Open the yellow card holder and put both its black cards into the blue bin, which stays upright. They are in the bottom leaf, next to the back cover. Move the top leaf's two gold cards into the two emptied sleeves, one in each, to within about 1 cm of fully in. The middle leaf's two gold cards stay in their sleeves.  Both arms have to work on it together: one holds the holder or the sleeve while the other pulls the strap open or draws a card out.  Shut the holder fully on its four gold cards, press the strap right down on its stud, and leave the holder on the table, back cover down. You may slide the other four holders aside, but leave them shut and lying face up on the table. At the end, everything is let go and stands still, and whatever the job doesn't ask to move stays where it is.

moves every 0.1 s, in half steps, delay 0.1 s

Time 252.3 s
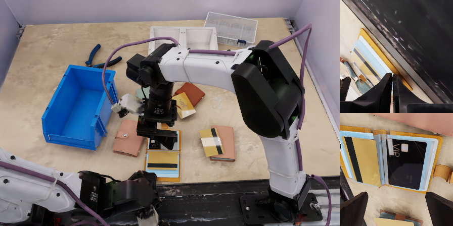C558 R500665330487596475502526597077 L491672302556576535436566460000

R499520524460502504472 L492506498
R497514523454502506483 L492506498
R497500505461500507489 L492506498
R494488490471498508500 L492506498
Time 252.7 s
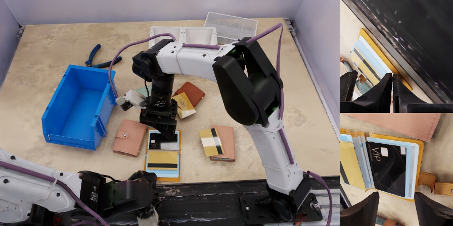C558 R501671336487591461504540592048 L491672302556576535436566460000

R496482482478498507500 L492506498
R493484483485498508500 L492506498
R490488488488500505500 L492506498
R491494486491500504500 L492506498
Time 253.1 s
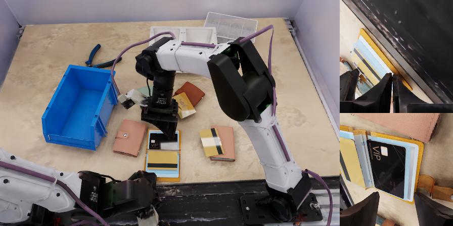C558 R501672335486588454503547588048 L491672302556576535436566460000

R491496486491500504500 L492506498
R491494486493502505500 L492506498
R493494483493502505500 L492508498
R492494480493502505500 L492506498
R494494477493502505500 L492506498
R494494477493502505500 L492506498
R493494478494502504500 L492506498
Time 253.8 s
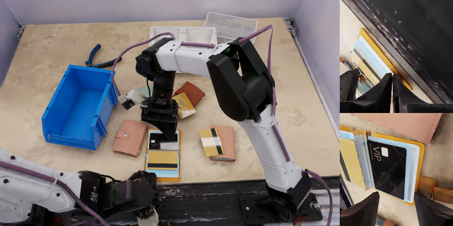C558 R501672335486588454502547588048 L491672302556576535436566460000

R493494478492502503500 L492506498
R493494478492502503500 L492506498
R493494478492502503500 L492506498
R493494478492502503500 L492506498
R493494478492502503500 L492506498
R493494478492502503500 L492506498
R495490484492502503500 L492506498
R497488489492502503500 L492506498
R497488492492502503500 L492506498
R500486496492502503500 L492506498
R500484500492502503500 L492506498
R498484499492502503500 L492506498
R498482495492502503500 L492506498
